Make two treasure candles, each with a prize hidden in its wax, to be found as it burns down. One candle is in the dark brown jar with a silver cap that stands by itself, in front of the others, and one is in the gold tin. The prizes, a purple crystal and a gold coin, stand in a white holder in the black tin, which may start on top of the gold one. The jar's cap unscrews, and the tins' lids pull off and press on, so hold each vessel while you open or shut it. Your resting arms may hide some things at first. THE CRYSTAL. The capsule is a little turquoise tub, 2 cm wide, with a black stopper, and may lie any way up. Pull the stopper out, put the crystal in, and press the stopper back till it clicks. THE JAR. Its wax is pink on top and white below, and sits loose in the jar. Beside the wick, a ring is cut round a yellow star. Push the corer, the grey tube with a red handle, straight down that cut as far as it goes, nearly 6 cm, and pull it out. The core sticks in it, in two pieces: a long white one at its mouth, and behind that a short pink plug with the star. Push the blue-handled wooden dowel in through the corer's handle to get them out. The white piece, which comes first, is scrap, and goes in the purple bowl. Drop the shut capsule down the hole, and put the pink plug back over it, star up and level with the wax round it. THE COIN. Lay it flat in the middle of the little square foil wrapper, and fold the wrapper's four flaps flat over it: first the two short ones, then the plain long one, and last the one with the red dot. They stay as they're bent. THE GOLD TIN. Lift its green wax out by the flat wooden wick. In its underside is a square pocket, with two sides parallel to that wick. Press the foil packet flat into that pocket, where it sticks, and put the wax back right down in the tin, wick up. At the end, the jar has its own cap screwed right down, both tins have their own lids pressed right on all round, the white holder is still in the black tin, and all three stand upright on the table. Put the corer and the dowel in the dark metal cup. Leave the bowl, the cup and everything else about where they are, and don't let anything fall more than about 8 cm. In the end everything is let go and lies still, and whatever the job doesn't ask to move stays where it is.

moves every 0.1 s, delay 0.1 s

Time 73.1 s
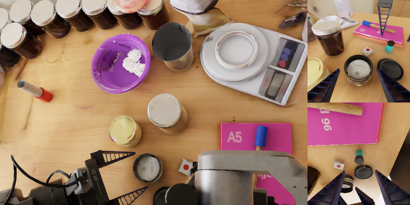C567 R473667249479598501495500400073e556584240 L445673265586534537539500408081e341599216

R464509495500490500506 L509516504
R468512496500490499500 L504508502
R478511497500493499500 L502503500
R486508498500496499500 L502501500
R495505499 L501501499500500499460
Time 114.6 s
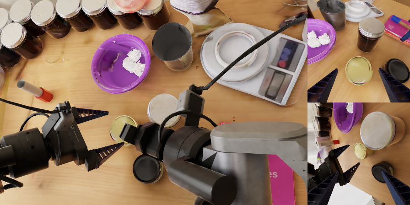C567 R452650278434566536563575480096e559575242 L431664288571560538555487417089e335585238

R527507511532480497500 L523486505486479506500
R526510515533481497500 L524486507486479507500
R524515516533483496500 L525486507483478507500
R522518518535485495500 L527486508481476506500
R517523515536488495500 L527488508479475507500
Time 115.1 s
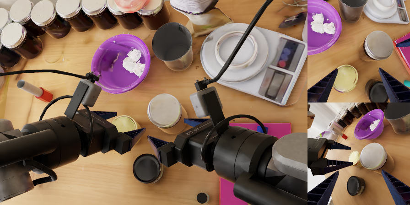C567 R465654285421542544561553559096e562583224 L444658290539584538589477460089e358604245

R516527513536490495500 L526490508478474508500
R513527509531493496500 L525490510478474509500
R511526507528495496500 L523492509477474510500
R507519503520497497500 L520493508480477510500e547467546
R505514502512499498500 L517494507483480510500e535460542
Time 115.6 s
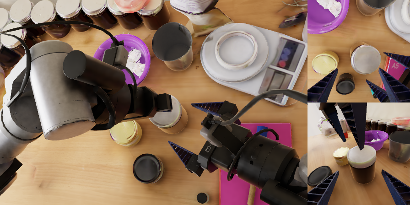C567 R469664289416523550553507585096e551602207 L456654292512598514599487510089e390607263

R502507501505500499500 L509496507490486508500
R502503500 L506498504494492505500
L503500501496496503500e507489508
Le501492506
hold
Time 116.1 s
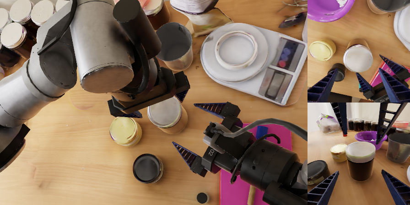C567 R469667289417521551552500585096e547606205 L460653294500600500596500529089e401595274

hold
hold
R495502504 L500506501
R491504508 L501512501
R485506510 L500519500
R482508510 L500522499e493496504
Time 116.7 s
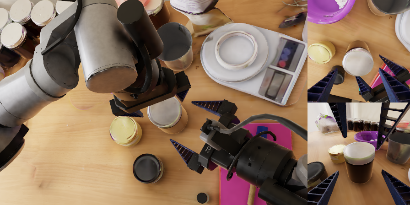C567 R466668292417521552553500585096e545608208 L460657295500600500595500530089e401595274

R480508510 L500516498e492491507
R481508510 L497508502
R487506506 L499503500
R493504503
R497502501501499499460 L500500500500500500460e495490507
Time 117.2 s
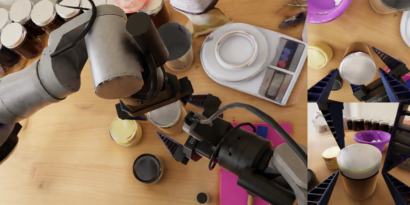C567 R459671296417521551553501585096e540611212 L460662295500600500595501530089e400593276

R498500500501499500460 L500500500500500500460e495490507
R499500500500500500460 L499500502501501500460
R499500500500500500460 L500500501500500500460
R499500499500499500460 L500500500500500500460
R499500499500499500460 L500500500500500500460
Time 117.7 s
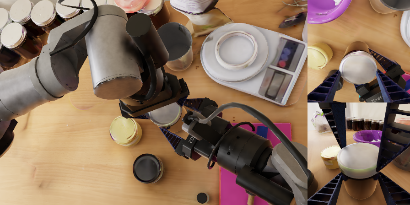C567 R459671297417521551553500585072e540611213 L460662295499600500596501529072e399591277

hold
hold
hold
hold
L500500500500490500490
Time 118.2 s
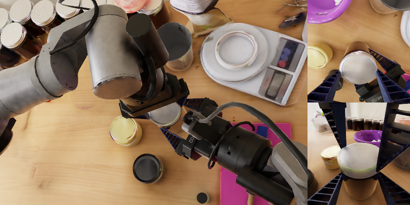C567 R459671297417521551552500585072e540611213 L460662295500600500596500530072e398591277

L500500500500481500490
L500500500500470500490
L500500500500462500490e494499501
L500499500500460500490e493498502
L500499500501461500490
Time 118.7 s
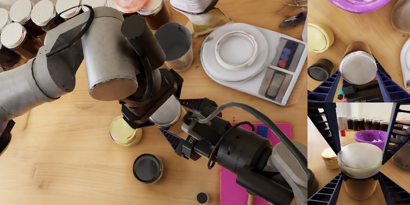C567 R459671296416521551552500585072e540611213 L460662295499600500568501573072e397592276

L500500500500461500490
L500500499500461500490
L500500499500461500490e497501500
L500500499500461500490e497498502
L500500499500470500490
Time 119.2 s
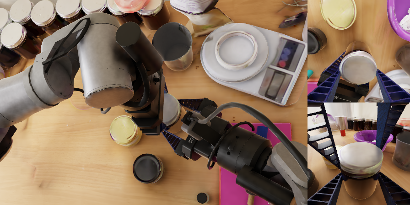C567 R459671296416521551552500586072e540611213 L460662295499600500490500600072e396594275

L500500498500477500490
L500496498499488500490
L500493498e496486510
L500495498e496486510
L500498499
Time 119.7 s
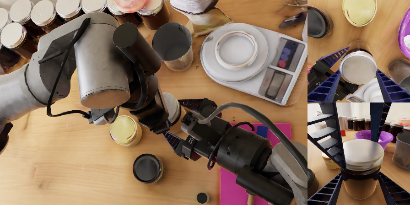C567 R459671296416521551552500586072e540611213 L460660295500600500471500596072e395592276

hold
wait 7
L500493499
L500485499
L494483499500506500490
L487485503501512499490e482480511
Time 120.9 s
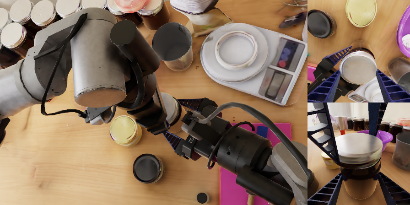C567 R459671297417521551552500585072e540611213 L459655294499600499475501597072e391589278

L466493504501523499490e462478508
L447499506502533500490
L440508503501535501490
L442513502500535500490
L443518502500535500490
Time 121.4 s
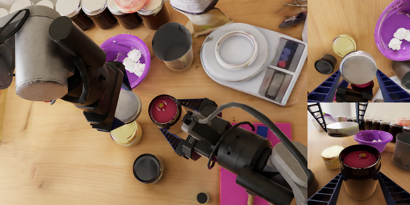C567 R459671297417521551552500585072e540611213 L437655297499600500526500596072e373582278

L443521503500535500490
L446529501500535500490
L449535502500535500490
L464536501500529501490
L478535501500522501490
